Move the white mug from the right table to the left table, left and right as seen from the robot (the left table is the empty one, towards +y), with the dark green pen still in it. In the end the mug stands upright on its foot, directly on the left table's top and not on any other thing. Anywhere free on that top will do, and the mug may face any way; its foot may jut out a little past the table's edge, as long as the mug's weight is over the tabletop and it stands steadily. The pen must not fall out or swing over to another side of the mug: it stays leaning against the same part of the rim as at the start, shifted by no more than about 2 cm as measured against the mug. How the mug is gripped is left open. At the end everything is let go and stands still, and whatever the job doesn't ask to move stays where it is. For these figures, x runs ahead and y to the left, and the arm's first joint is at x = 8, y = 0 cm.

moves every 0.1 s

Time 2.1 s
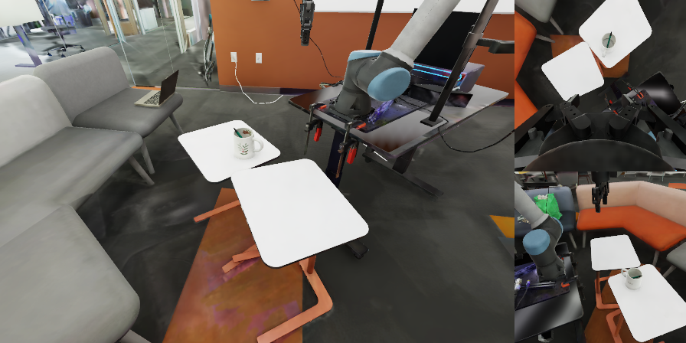C538 R536536447503600500513500599085

R495505501500500500460
R491511501500500500460
R479525503500500500460
R471536505499500500460
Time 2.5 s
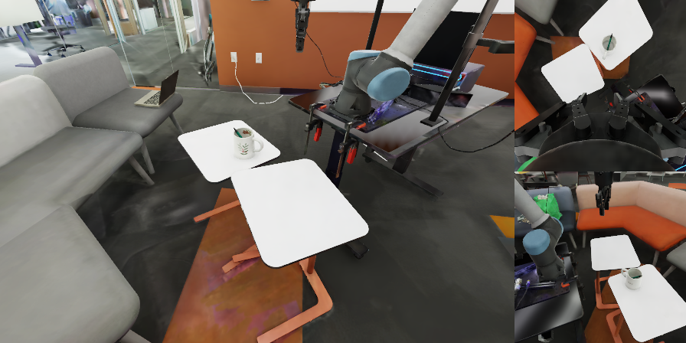C538 R531540448502600500513500599049

R459550508499500500471
R454556508499500500483
R451560508
R451560508499500500500
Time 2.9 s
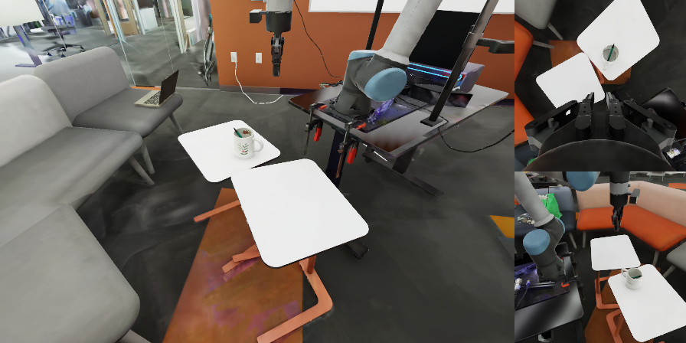C538 R514559450501600499512501599026

R452560509498500500500
R452560509
R455562509498500500500
R457564508
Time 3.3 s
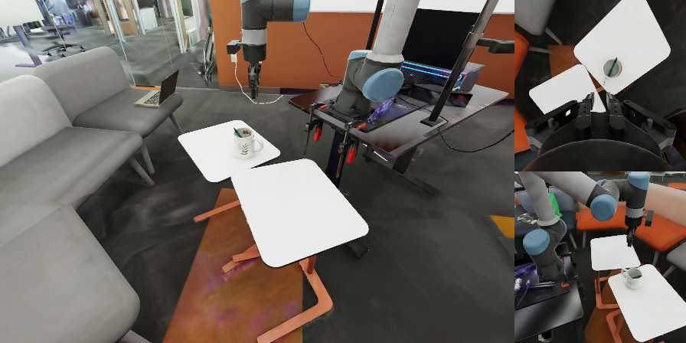C538 R497580453500600497512503599026

R462567507
R465569506499500500500
R476565505
R484560504
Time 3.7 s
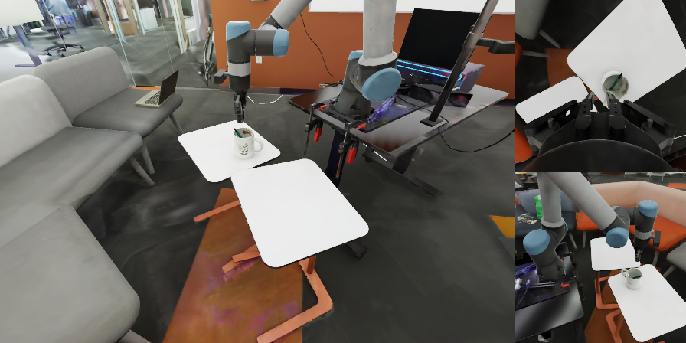C538 R485604455499600496512505599026

R494543502
R499532501
R502515501
R503508501
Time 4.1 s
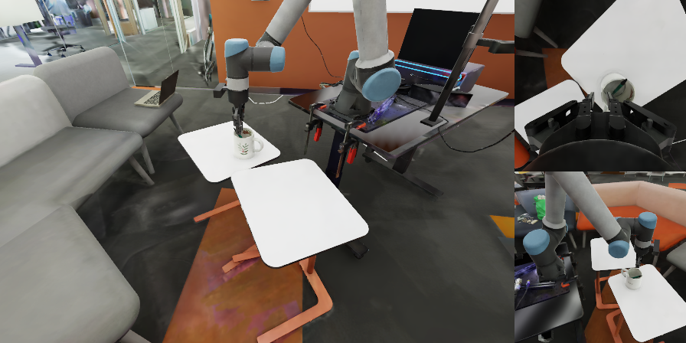C538 R483613455499600496512505599026

R503502501
R503502501
R502502501
R502502501
R502501501
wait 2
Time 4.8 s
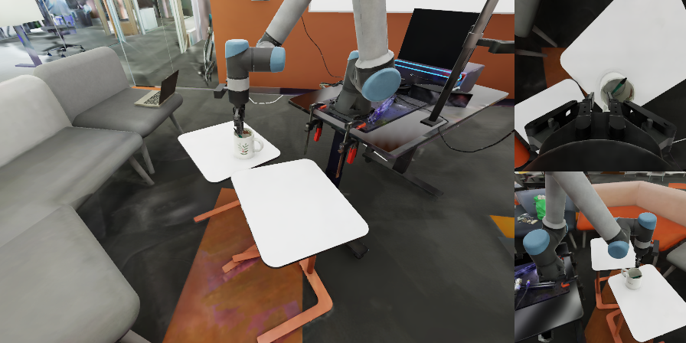C538 R484614456499600495512505599026

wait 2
R501505500
R501510499
R502519499
R503524499
R503526499
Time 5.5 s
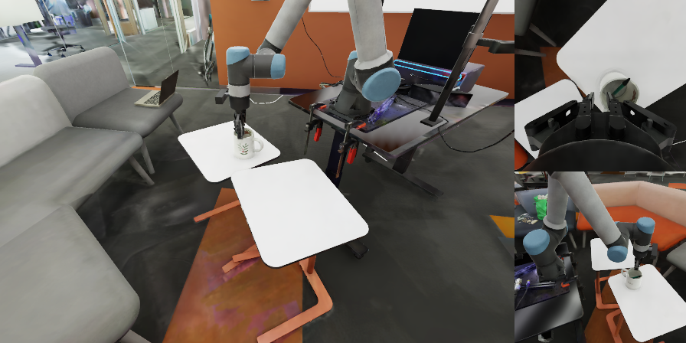C538 R485620456499600495512505599026

R502524498
R500520498
R501517498
R500510498
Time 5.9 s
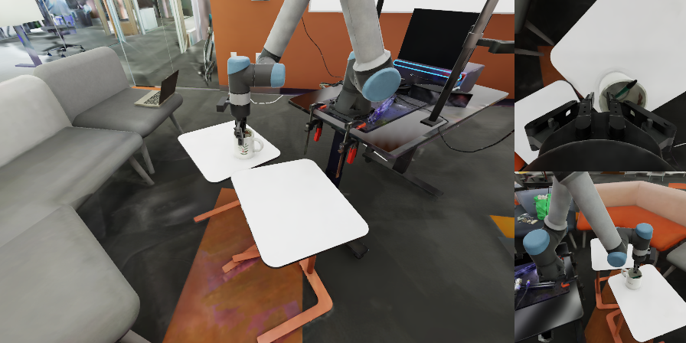C538 R485627456500600495512505599026

R500504498
hold
hold
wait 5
R500500500500500500473
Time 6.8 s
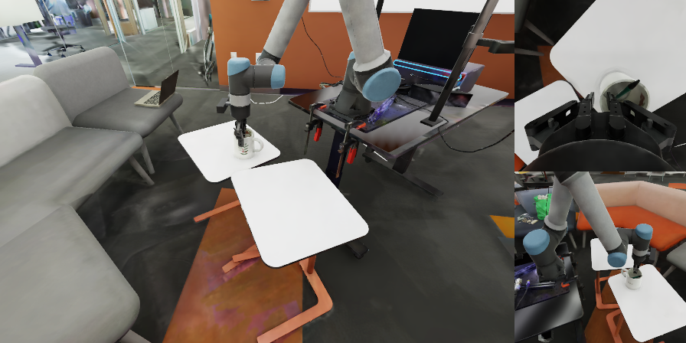C538 R485627455500600495512505599026

R500500500500500500473
R500500500500500500474
R500500500500500500488
R500501500500500500494
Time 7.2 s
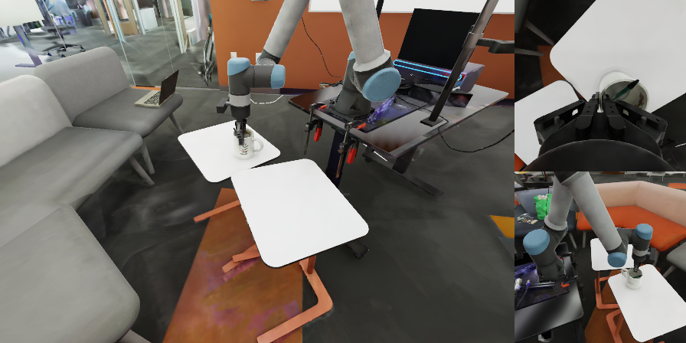C538 R485627455499600495512505599006

R500501500500500500494
R500500500500500500494
hold
R500500500
hold
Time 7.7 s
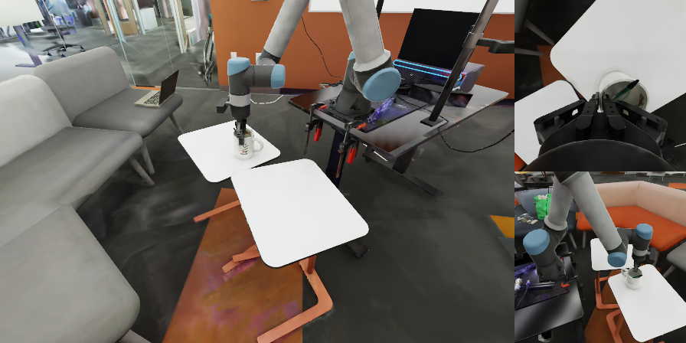C538 R485627455500600495512505599006

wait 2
R500495500
R500491500
R501482498
R501477496
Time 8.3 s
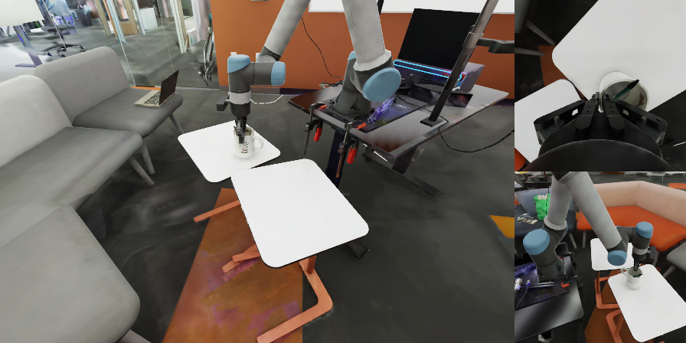C538 R485624455500600495512505599006

R502479493
R502486492
R502493494
R501496498
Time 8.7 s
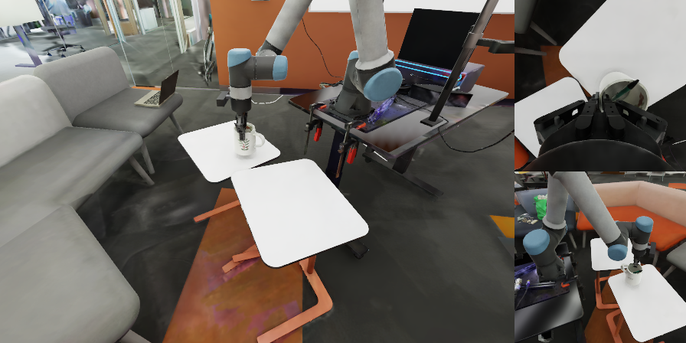C538 R486620452500600495512505599006

R500498500
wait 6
R502499496
R505498491
R510496479
R514495471
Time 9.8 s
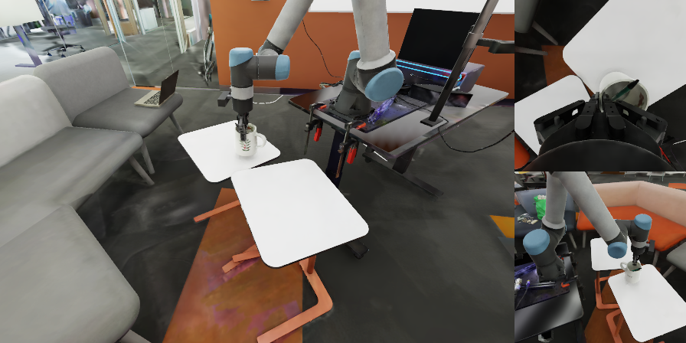C538 R488618448499600495512505599006

R520494458
R524494452501500501494
R527496445
R527498444
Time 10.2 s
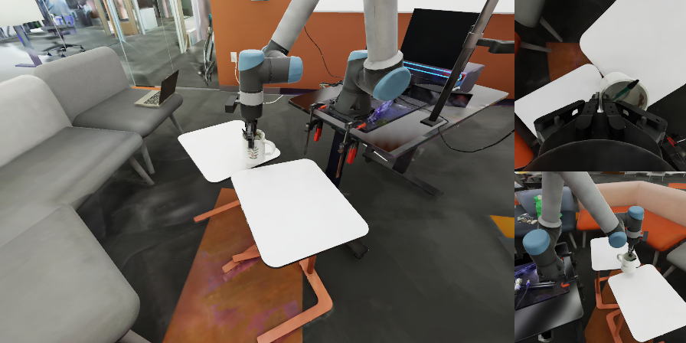C538 R496617431499600496512504599006

R527500443
R527501444501500501494
R526505447
R525508449
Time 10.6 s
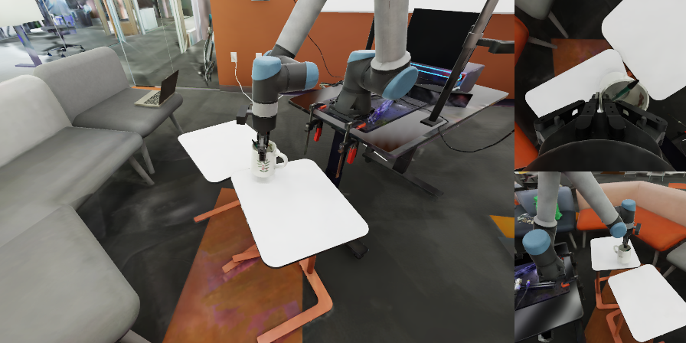C538 R506617411498600497512503599006

R518516462
R512522473
R504521489
R501516494
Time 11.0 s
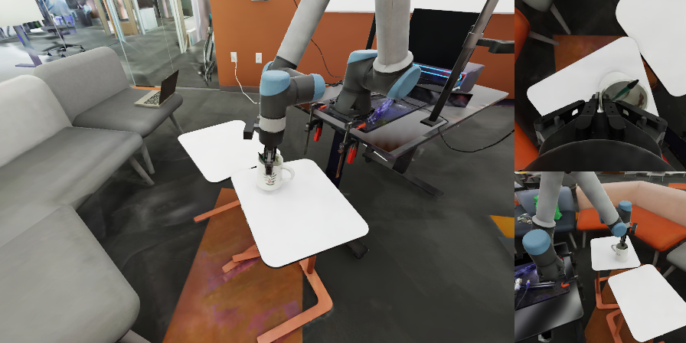C538 R510623402498600497512503599006

R499511499
R500510499
R500506500
R500504500
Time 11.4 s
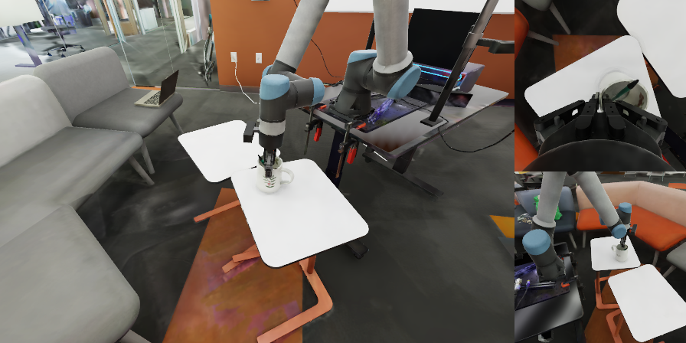C538 R510625402497600497512503599006

R500503500
R500503500
R500502500
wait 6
R500500500500500500520
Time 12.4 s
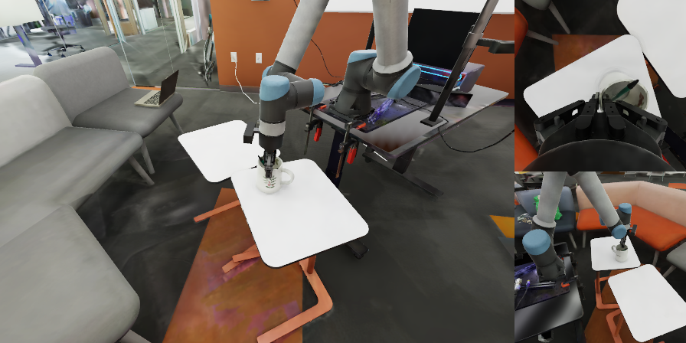C538 R510626402498600497512503599006

R500500500500500500520
R500500500500500500520
R500500500500500500511
hold
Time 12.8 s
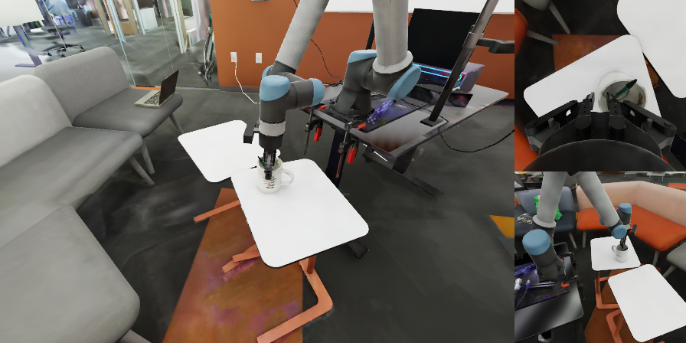C538 R510626402498600497512503599026

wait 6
R500494500
R500487500
R500471501
R501459501
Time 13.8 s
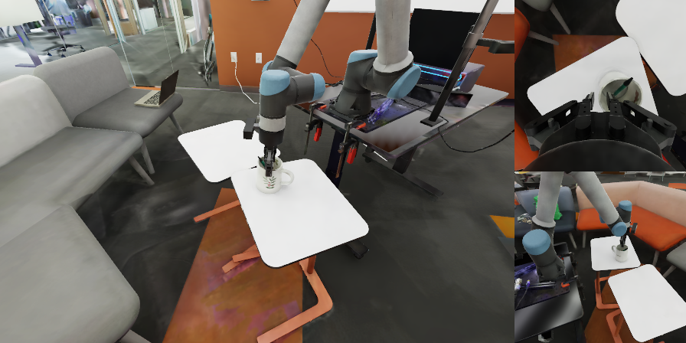C538 R510620402498600497512503599026

R501450502
R500449502
R500460501
R499471501
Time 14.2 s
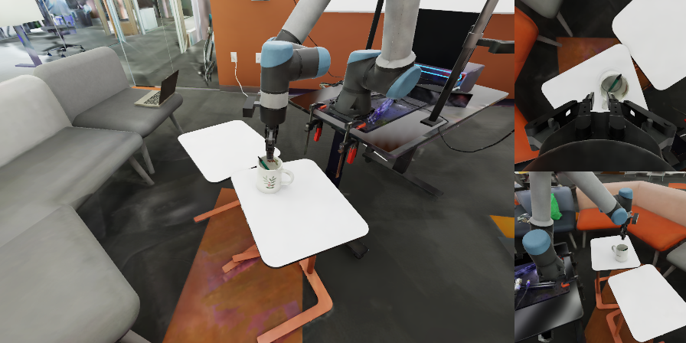C538 R511605403498600497512503599026

R499487501
R499493501
R499498500
R499498500
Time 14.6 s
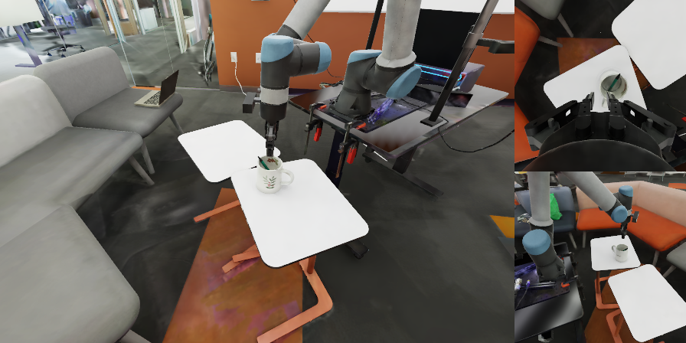C538 R511602403498600497512503599026

hold
hold
hold
hold
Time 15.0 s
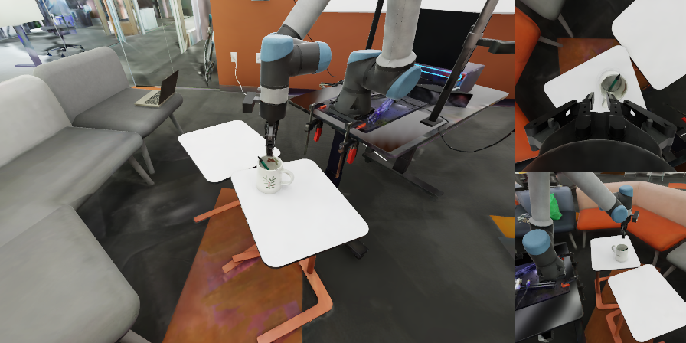C538 R511602403498600497512503599026

hold
hold
hold
hold
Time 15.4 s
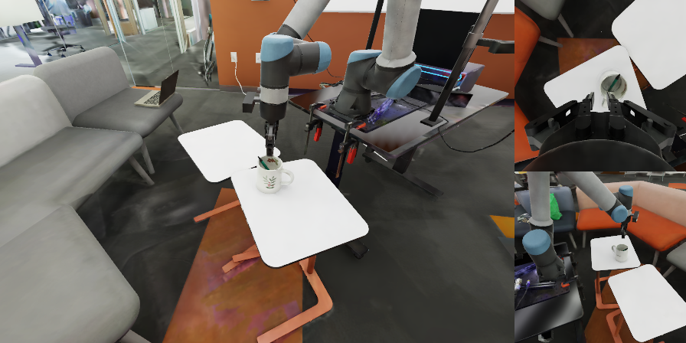C538 R511602403498600497512503599026

hold
hold
hold
hold
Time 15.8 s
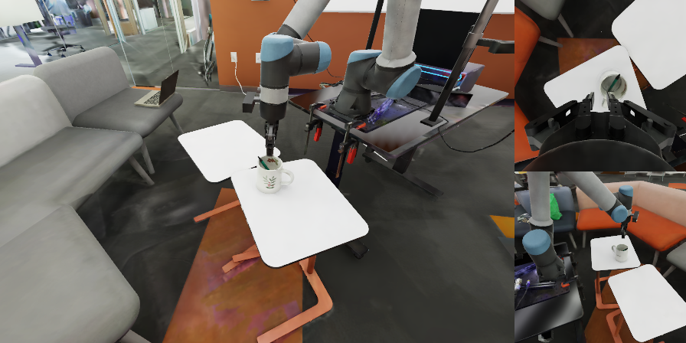C538 R511602403498600497512503599026

done
